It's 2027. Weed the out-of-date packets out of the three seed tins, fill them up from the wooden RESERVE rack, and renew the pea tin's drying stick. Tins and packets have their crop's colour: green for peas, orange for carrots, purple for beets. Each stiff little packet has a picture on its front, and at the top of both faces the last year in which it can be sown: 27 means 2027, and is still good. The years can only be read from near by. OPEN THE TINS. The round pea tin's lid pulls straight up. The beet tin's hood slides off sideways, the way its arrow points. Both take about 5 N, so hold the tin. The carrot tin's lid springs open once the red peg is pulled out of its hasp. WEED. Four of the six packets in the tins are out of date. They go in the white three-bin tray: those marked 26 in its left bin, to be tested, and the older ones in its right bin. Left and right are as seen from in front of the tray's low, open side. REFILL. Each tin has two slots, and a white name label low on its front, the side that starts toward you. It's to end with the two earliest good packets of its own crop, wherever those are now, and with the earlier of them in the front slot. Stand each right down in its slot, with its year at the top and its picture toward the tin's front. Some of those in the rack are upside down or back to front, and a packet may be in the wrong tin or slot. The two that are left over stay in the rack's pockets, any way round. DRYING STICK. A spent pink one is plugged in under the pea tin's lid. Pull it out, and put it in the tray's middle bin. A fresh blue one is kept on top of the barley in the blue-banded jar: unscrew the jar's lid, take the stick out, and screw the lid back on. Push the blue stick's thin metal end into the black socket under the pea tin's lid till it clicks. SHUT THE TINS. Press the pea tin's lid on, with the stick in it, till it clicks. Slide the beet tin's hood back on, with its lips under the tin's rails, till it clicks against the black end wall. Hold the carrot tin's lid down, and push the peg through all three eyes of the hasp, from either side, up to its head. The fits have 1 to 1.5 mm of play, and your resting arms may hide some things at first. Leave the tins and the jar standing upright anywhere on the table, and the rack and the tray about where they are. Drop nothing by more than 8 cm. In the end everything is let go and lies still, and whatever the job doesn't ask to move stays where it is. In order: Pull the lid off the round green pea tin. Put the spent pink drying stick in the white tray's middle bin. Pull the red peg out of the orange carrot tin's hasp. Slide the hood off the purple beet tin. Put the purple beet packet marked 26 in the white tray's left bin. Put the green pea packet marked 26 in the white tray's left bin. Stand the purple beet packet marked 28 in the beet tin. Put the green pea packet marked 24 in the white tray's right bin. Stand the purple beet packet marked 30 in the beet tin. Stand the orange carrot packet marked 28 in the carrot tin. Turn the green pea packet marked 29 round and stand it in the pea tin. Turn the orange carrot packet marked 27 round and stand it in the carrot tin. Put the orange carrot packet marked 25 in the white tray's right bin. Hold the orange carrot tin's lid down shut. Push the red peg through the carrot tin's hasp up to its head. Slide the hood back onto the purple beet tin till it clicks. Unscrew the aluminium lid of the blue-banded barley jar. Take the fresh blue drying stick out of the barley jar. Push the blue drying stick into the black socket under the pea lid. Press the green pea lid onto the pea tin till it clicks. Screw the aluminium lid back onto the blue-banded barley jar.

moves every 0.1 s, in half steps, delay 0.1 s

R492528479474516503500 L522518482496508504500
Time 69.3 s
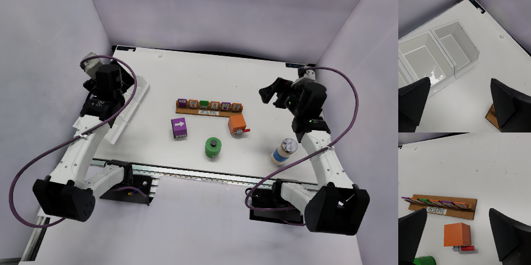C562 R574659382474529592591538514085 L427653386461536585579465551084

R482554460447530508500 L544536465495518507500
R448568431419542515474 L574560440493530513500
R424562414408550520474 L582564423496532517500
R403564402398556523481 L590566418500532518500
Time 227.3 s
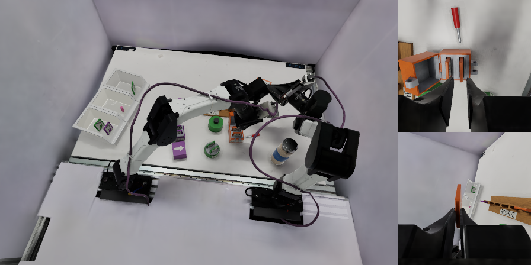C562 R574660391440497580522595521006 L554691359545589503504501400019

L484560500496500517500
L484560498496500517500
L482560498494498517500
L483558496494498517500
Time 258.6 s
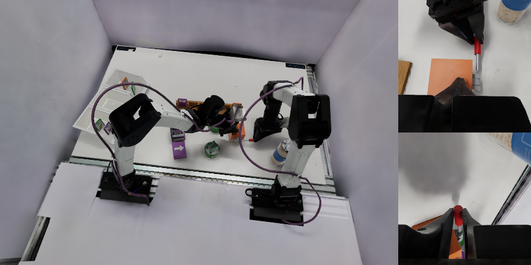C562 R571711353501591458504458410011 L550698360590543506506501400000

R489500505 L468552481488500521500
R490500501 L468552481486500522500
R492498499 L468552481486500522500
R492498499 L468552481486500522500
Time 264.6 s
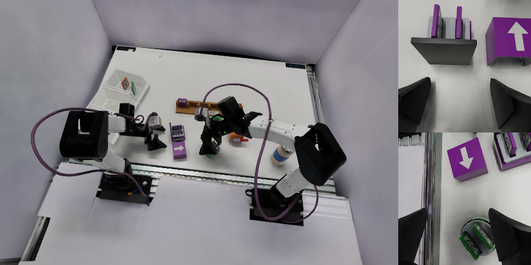C562 R504697340417555487500522597084 L471714358590542513516495401082

R426524520552464535500 L507478523511502491500
R437536513539478524500 L506480519509502491500
R447544508528486515500 L508480517509502491500
R463528510521494512500 L508480517509502491500
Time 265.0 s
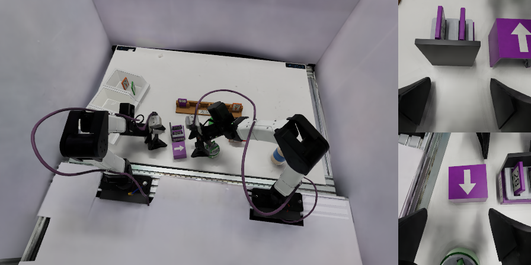C562 R495704340415549481483509598084 L471714359590542514517496401082

R477510515519498510500 L506480515509502491500
R488496519519502510500 L505484511507502493500
R492492521517502508500 L503488508
R496496519517502506500 L503492508
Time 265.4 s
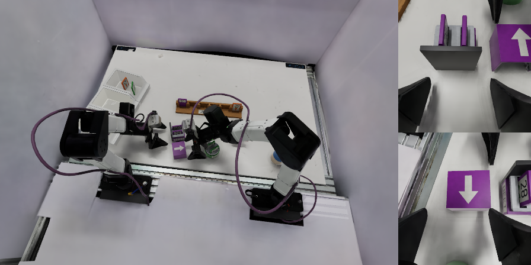C562 R492706340414547480481507598084 L472712360592538514515499401082

R496496517515502504500 L499496506
R498498514515502504500 L499496506
R498498514510504503500
R499498512508504501500
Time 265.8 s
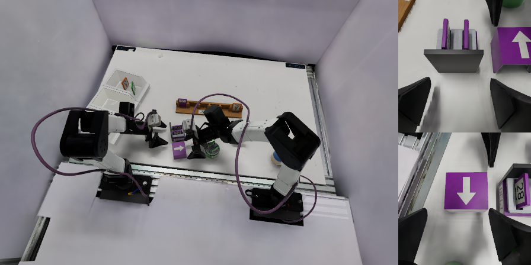C562 R492706340413546481480504598084 L472711361592537514515500401082

R499496510506504501500
R499496506
R500496502
hold
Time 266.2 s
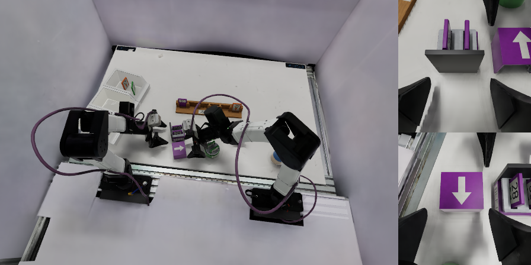C562 R492706342413547484482500598084 L472711361592537514515500401082

hold
R500496498
R500496498
R500496498
R500496498
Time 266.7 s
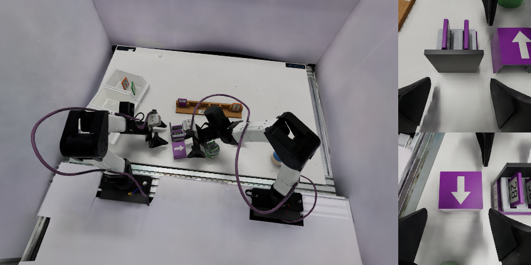C562 R492706342413547484482500598084 L472711361592537514515499401082

R500496498
hold
hold
hold
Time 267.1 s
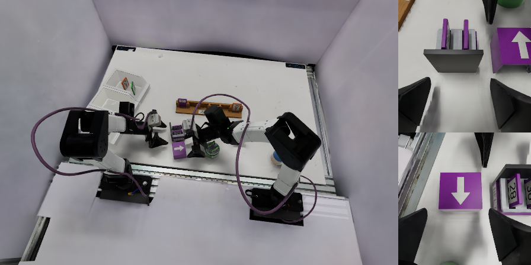C562 R492705342413546484482499598084 L472711361592537514515499401082

hold
R494506499 L500502504
R490512501 L503502506500498502500
R484518502 L503502508
R478522504498502500500 L503502512
R481524506 L503504510498496500500
R481530508 L503506510
R479530508 L503506508496498502500
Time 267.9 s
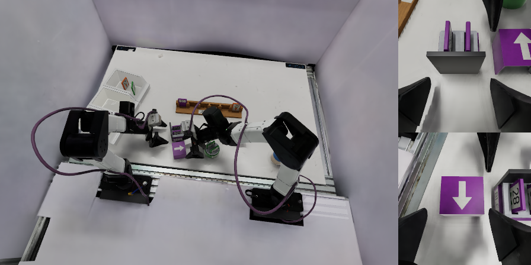C562 R490707341413546484481499598084 L472711362592537515516501401082

R477532509 L505508506
R477532509 L504510504
R477530509 L502512504
R475528509 L500512504
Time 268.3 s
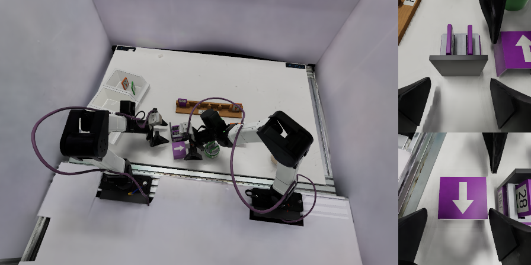C562 R488710340413546484482500598084 L473711363592536514515501401082

R475528507500502500500 L500512504
R477526507 L500510504
R481520510 L507508507496496502500
R483512512 L511506511494494503500
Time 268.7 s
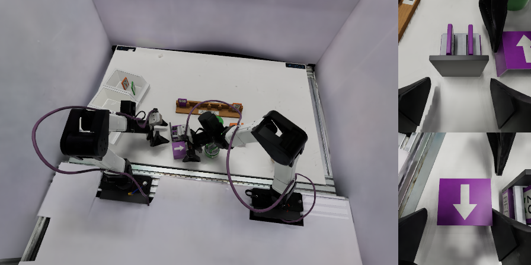C562 R486713339413546483481501598084 L473711363592537514515500401082

R485508514 L513504511494494501500
R487510513 L517504508498494500500
R487510511 L519506504500496500500
R487510511 L518510500502498500500
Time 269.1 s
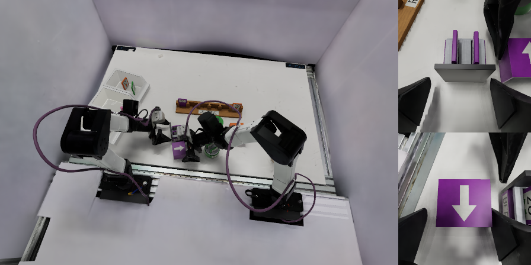C562 R486713340413546484481500598084 L476710365592537515516501401082

R489510509 L513520495
R495506507 L507528489496498500500
R496500504 L502534486494500503500
L500528484
